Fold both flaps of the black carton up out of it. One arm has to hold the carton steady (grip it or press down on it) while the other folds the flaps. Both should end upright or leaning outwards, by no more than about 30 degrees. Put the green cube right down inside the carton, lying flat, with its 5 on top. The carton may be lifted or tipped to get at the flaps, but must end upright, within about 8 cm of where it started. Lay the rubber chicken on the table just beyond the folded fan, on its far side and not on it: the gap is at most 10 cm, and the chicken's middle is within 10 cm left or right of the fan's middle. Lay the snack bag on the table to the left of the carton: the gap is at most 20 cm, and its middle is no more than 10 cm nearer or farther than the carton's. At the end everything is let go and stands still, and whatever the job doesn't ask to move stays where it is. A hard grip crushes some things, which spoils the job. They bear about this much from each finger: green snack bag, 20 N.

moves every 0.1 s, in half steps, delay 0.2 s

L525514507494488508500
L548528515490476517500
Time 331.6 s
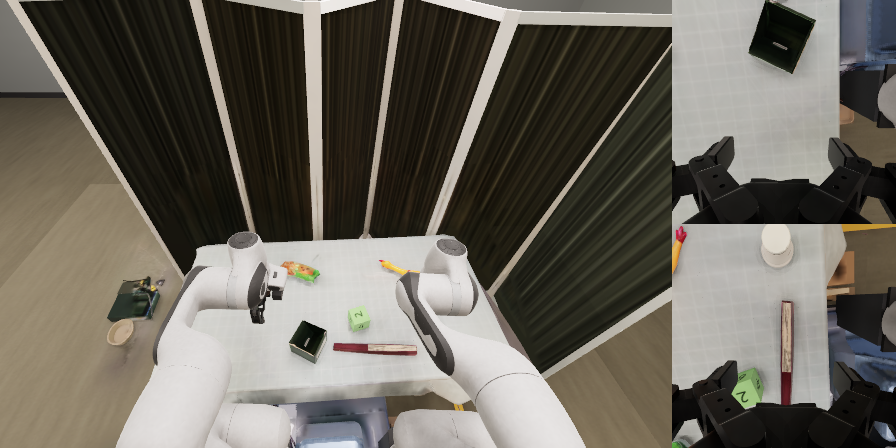C546 R567717358499600498496498400085e564630241 L442716360501600498496498400085e440631242

L571542523484466526500
L581554530480462530500
L582560537475462530500
L579560540473460530500
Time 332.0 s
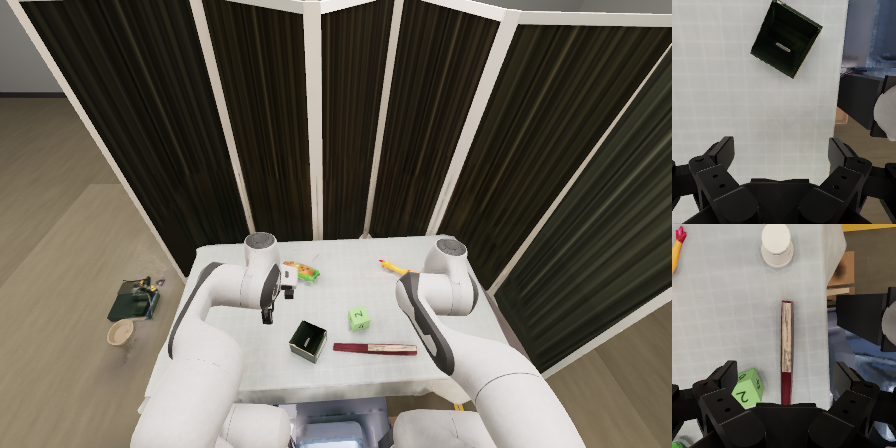C546 R567717358499600498496498400085e564630241 L451719360491599495511496401085e443629248

L571558541473458531500
L568556544473458531500
L568554544474458532500
L570554545474460532500
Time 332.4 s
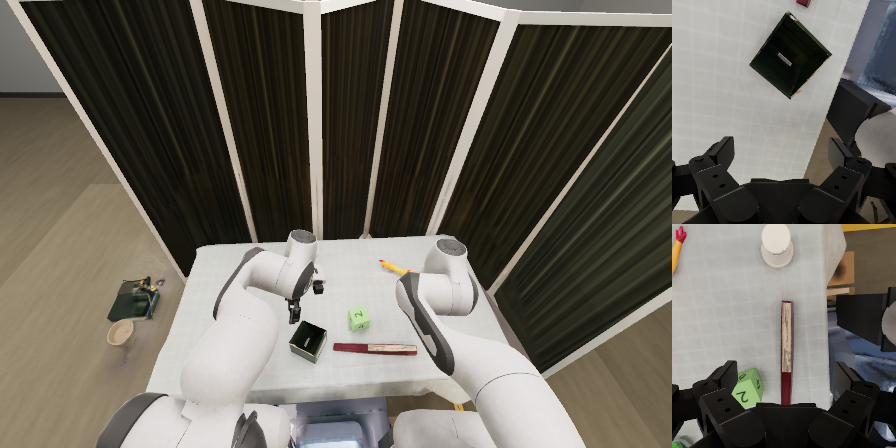C546 R567717358499600498496498400085e564630241 L464727363480596482532489406085e447624266

L572554544474460532500
L575554543475460530500
L577554544475458530500
L577556544476458533500
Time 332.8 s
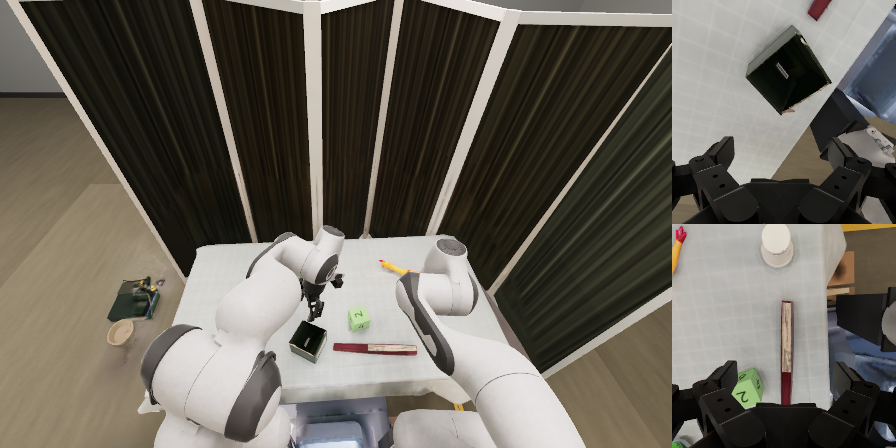C546 R567717358499600498496498400085e564630241 L475734367471590467553486416085e449625289

L579556543476460533500
L584558542476460533500
L580560536476462533493
L568560533478464534493
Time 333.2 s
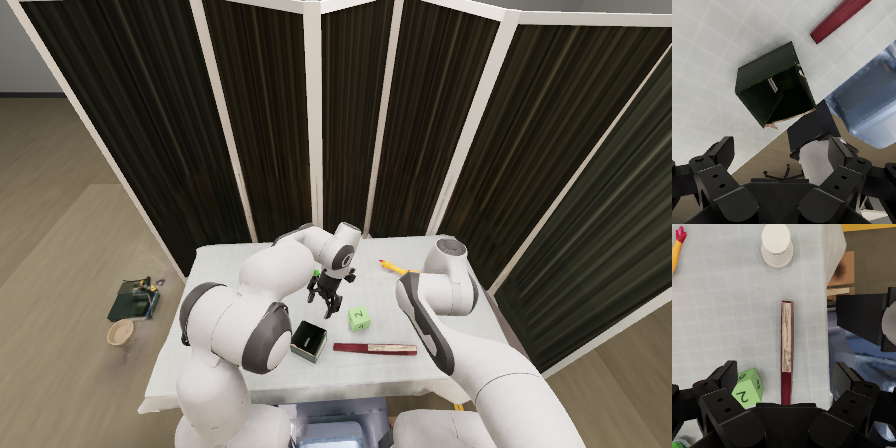C546 R567717358499600498496498400085e564630241 L487741371468581451571487431085e452632312

L545548527484474526494
L524546515485476524476
L506540505486478520477
L499534497488478521478
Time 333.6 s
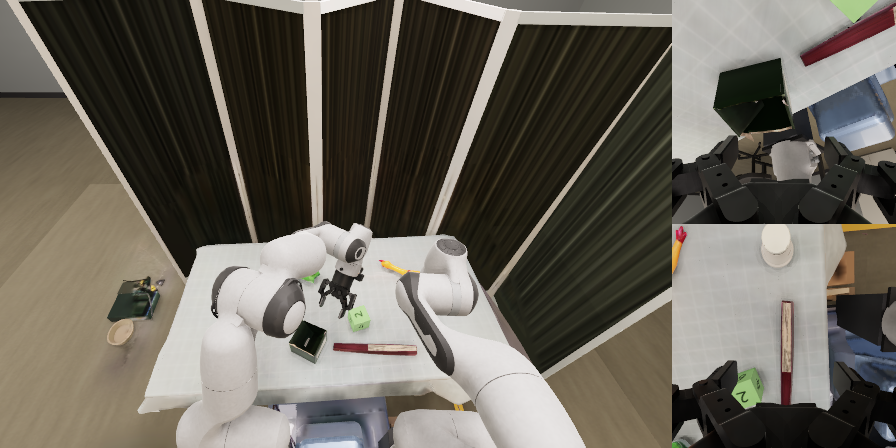C546 R567717358499600498496498400085e564630241 L495748373467573440582491443077e455642328

L500524496491484516493
L503520493492486512475
L507518490491486509476
L508518488491486509478
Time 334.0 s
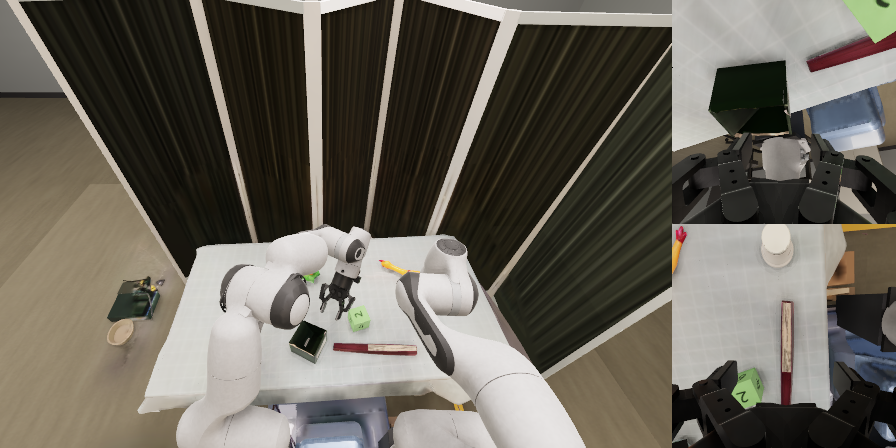C546 R567717358499600498496498400085e564630241 L494753373466567434587496451052e457647334

L506518487491486509492
L506520487492488507500
L506520487490488507500
L508518488490488507500
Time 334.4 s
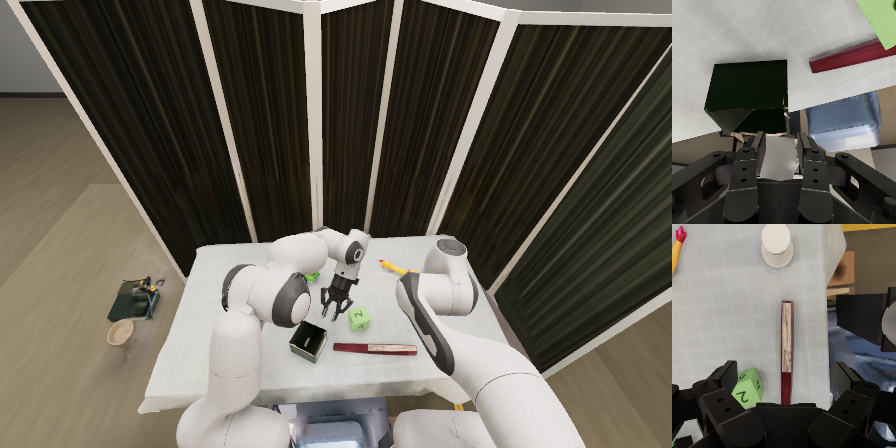C546 R567717358499600498496498400085e564630241 L494755372467565432589499455030e457649335

L509512491493490506500
L510508493494492504500
L511504496495494502500
L511502496495494502500
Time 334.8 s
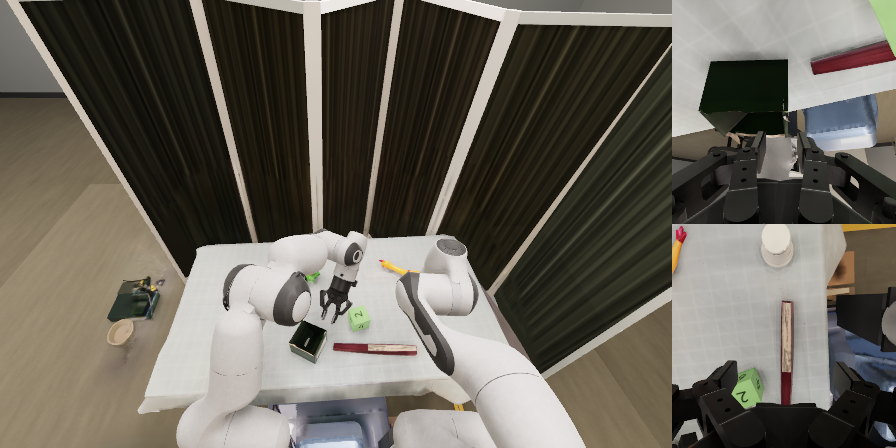C546 R567717358499600498496498400085e564630241 L494757370468563430591500458030e457650336

L510502498495496502500
L507504499
L506506501
L504504500
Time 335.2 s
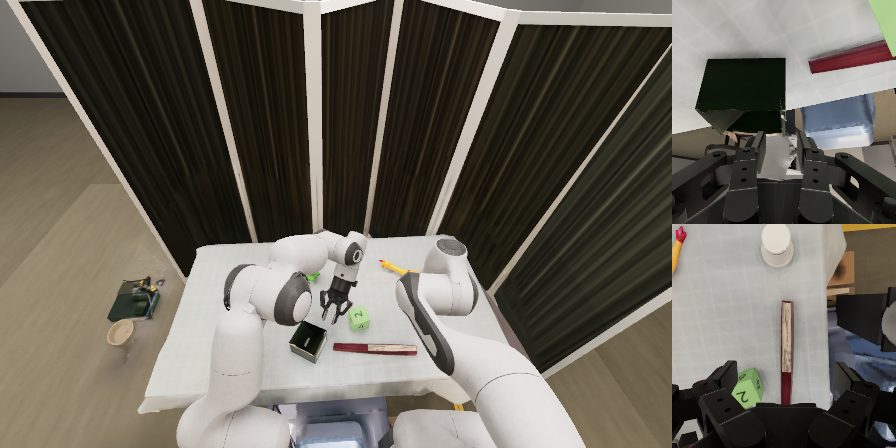C546 R567717358499600498496498400085e564630241 L494757370468563429591500459030e458650337

hold
hold
hold
hold
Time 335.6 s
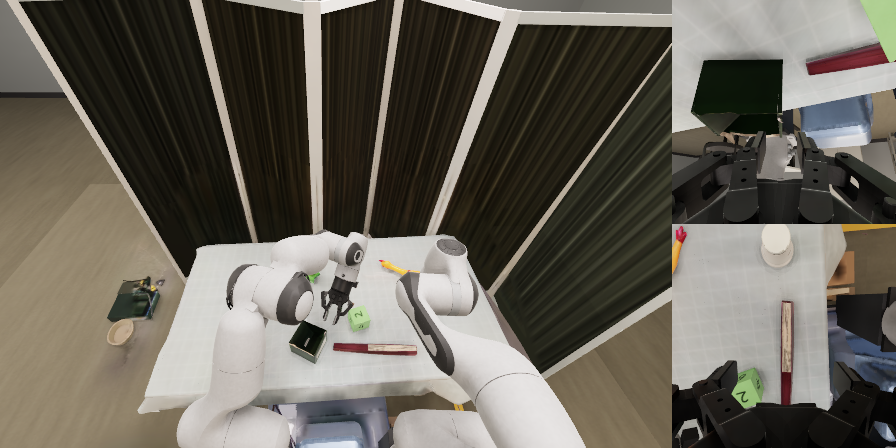C546 R567717358499600498496498400085e564630241 L495758370468561428592500460030e458652338

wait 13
L497500497
L497502497
L497502497
L497502497
L489518480
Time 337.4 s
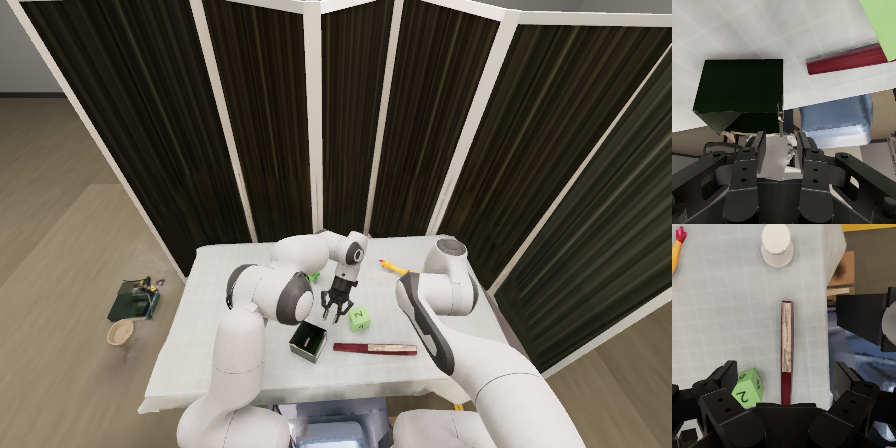C546 R567717358499600498496498400085e564630241 L495757370468561428591500460030e458652337

L483532466
L481534465
L479536464
L480532471
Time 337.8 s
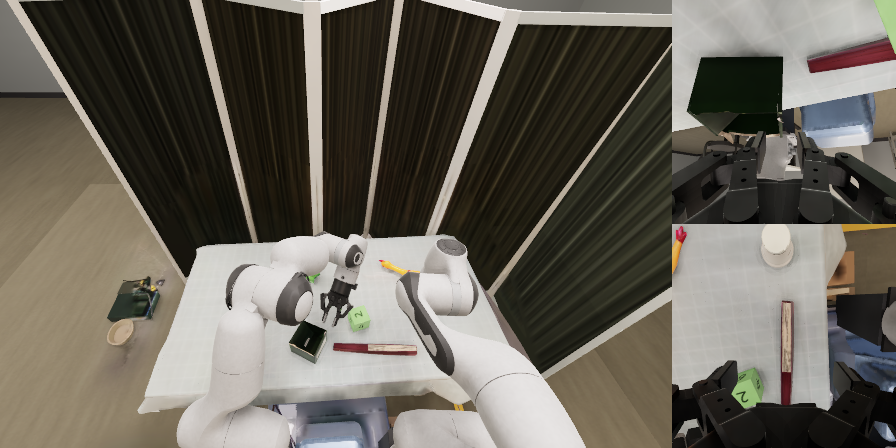C546 R567717358499600498496498400085e564630241 L494759367468561427591500459030e458651337

L482528477
L487524481
L489522486
L493520490
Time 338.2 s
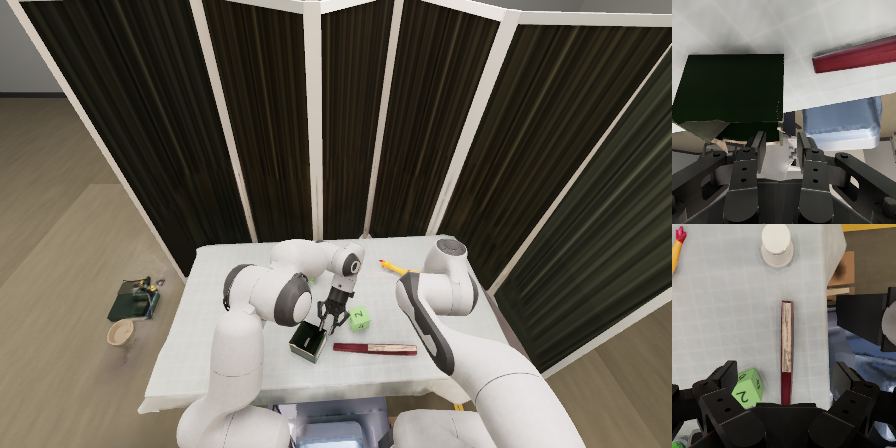C546 R567717358499600498496498400085e564630241 L491764362467560427591500459030e457650336

L495520491
L494518493
L494518493
L495516496
